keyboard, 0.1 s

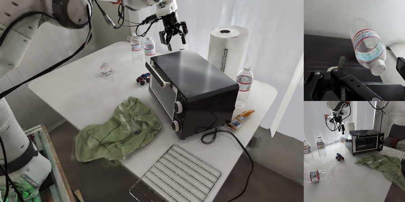R 96 413 936, 24 96 -13, 85 -14 51, 82. Camera 608, -5 62 78, 100 7 0

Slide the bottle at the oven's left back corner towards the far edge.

> d2 f6 s1
